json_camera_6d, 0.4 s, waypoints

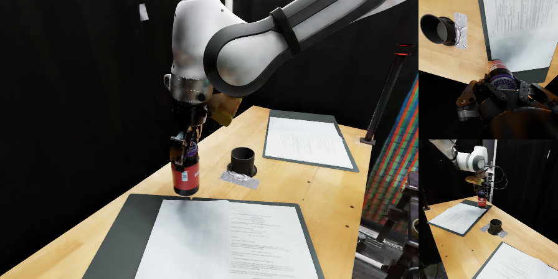R -59 53 553, -13 85 50, -28 46 -84, 72. Camera 474, -1 -87 -50
{"arm": {"position": [-0.059, 0.053, 0.553], "rotation": [0.951, 0.250, -0.183, -0.283, 0.456, -0.844], "gripper": 0.072}}

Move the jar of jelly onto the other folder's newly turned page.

{"arm": {"position": [-0.101, 0.089, 0.527], "rotation": [0.989, 0.146, -0.025, -0.095, 0.495, -0.864], "gripper": 0.031}}
